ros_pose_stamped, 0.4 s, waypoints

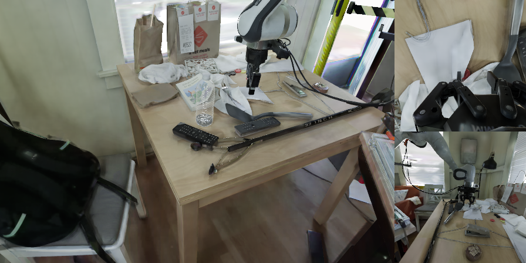R 476 -425 73, -1 3 -100, -24 97 3, 57. Camera 476 466 557, 18 -75 -63, -97 -25 2
pose: {position: {x: 0.4757, y: -0.4250, z: 0.0727}, orientation: {x: 0.120, y: -0.993, z: -0.015, w: 0.002}}
gripper: {position: 0.0567}

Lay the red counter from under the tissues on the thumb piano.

pose: {position: {x: 0.4943, y: -0.4177, z: 0.0717}, orientation: {x: 0.188, y: -0.982, z: -0.002, w: 0.000}}
gripper: {position: 0.0562}
